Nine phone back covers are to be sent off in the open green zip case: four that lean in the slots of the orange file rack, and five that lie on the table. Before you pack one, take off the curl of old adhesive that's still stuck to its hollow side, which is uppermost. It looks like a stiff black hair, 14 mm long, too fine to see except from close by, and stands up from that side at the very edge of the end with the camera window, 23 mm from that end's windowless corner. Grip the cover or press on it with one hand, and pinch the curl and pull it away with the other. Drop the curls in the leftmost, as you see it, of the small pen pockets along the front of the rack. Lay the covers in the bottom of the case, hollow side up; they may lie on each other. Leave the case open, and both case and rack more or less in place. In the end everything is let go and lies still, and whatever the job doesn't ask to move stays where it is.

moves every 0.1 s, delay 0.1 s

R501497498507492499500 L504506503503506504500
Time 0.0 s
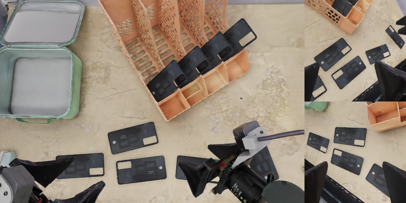C583 R522625238443554561581547534088 L465610230558542570581461457089

R501494496514483498500 L509511505506511507500
R506493494522476497500 L516530511508520514500
R510487495528472498500 L523545516510528520500
R511485495532470498500 L528558520510533524500
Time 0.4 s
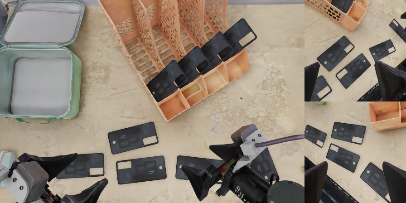C583 R524627236437552558578542547088 L467616232560546565580468449089

R510484494534468498500 L530563521511537525500
R508485492535466498500 L531562521512538525500
R508486491535466497500 L530561522513539524500
R509487491534467497500 L529555520512537521500
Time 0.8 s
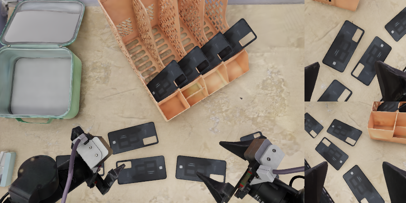C583 R530625235425539553564525572088 L475641237563565543565487425089

R509488491533468497500 L527550519512535519500
R508490492528473498500 L525539519511530514500
R507492493523477498500 L526528522512526510500
R503495493516482499500 L522519522511519505500
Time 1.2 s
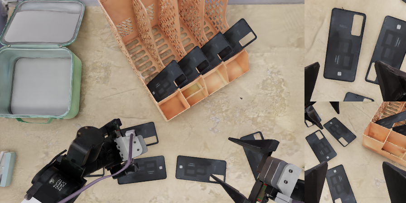C583 R536622235415528545547501588088 L481662239558578524539499408089

R502498493510487499500 L518517519509513502500
R499498494506491500500 L511513513507508501500
R499496495504494501500 L507510509505505500500
R498496496502495501500 L505504506504503499500
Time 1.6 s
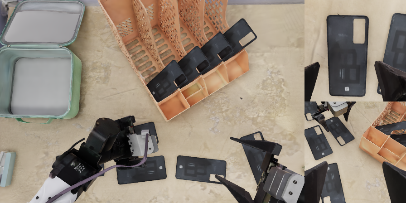C583 R537622234411525539537491592088 L485670242557580520527505404089

R499496496501496501500 L504502504503502499500
R499497496501497501500 L502502502
R499496497 L501502500
R499496498 L500503499
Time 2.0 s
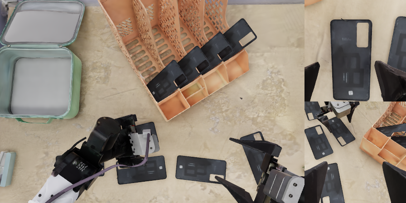C583 R536622234411525537536490593088 L485670243558579521526507404089

R499497499 L500503499
R500497499 L500503499
R500497500
R500497501
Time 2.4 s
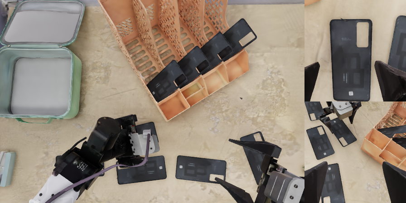C583 R536622233410524536535490593088 L485670243558579521526507404089

R500497501
R500497501
R500498501
hold
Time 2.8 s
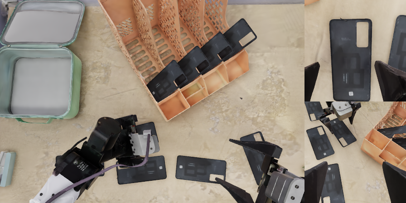C583 R536621233410524536535490593088 L485671243558579521525507404089

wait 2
L501505498498499501500
L501509497496499502500
L500510497496499502500
L500510499496499502500
L500507501497498501500
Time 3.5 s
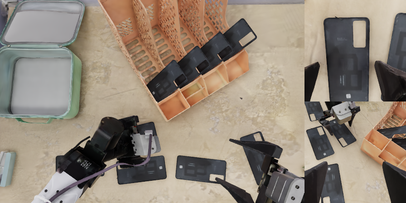C583 R536621233410524536535490593088 L485674242556581518524505403089

L500505501498498501500
L501504502498498501500
L501503503
L501503504498498501500
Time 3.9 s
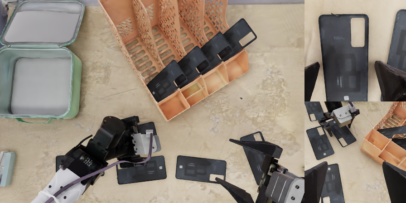C583 R536621233410524536535490593088 L485676241555582516524503403089

L502505504498498501500
L502504504498498501500
L501504504498498501500
L500503502
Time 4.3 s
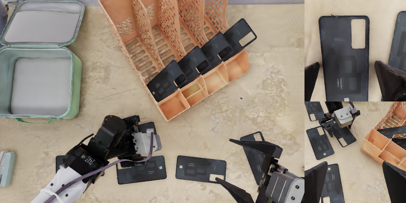C583 R536621233410524536535490593088 L486676242555582516524502403089

L499503502
L499503502
L499503502
L499503502
L499503502
R500500500500500500460 L499503502499498501471
R500500500500500500460 L499503502498498501471
R500500500500500500460 L499503502499498502479
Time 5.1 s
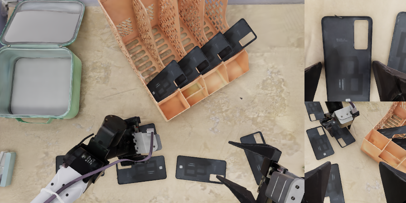C583 R536621233410524536535490593064 L486677241556582515524502403078

R500500500500500500478 L498503503499498502485
R500500500500500500483 L498503502499498502485
R500500500500500500493 L498503503499498502485
L498503502
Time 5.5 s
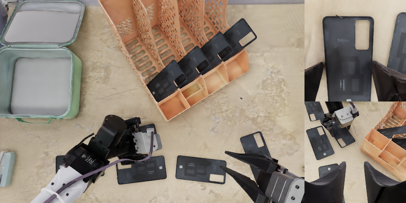C583 R536621233410524536535490593029 L486677241556582515525501403076

L498503502
L498503502
L497503501
L496503500
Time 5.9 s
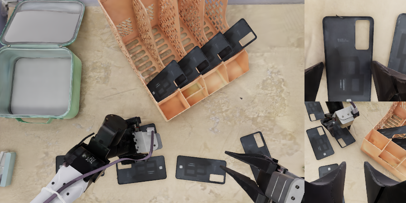C583 R536621233410524536535490593029 L486677242556582515525501403076

L494495493497499503490
L491486486495499505490
L493468481495499503490
L496449478497500501490
L514433481501505493490
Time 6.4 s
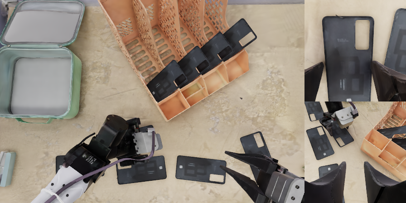C583 R536621233410524536535490593029 L484675239552585512526499403076

L532424489504510484490
L549433492504516477490
L558445490502521474490
L559456489501522474490
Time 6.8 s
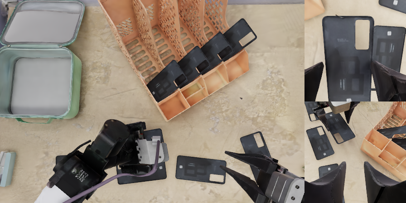C583 R536621233410524536535490593029 L492658238561578512518501402076

L560460492502523474490
R497499507502502500500 L552465496502520477490
R494499514504504500500 L544467497503517479490
R485509516503503501500 L534469498503513482490
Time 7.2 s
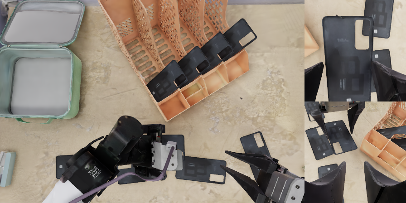C583 R536621234410524537535489593029 L506653236574567499501498400076

R477520515 L526471498503511485490
R476531513498501501500 L519474498503508488490
R479534513498502501500 L514476498503507490490
R484530513499503501500 L511478498503506491490
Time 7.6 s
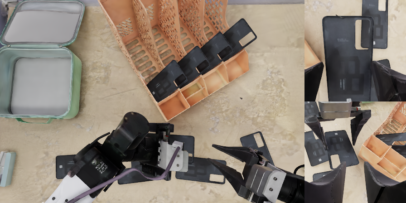C583 R529625237409523535533487593029 L512650236579561495495498400076

R486529510499503501500 L509479498503505492490
R489523505499502501500 L509479498503505492490
R491520503498502500500 L509479498503505493490
R496515501 L508481499503504493490
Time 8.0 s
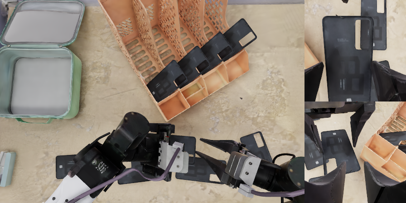C583 R524633240410524535534489593029 L512649236580560494493498400076

R498511499 L505484499503503495490
R501511498 L502490499502502497490
R501511497 L500493499
R501512496 L499494500
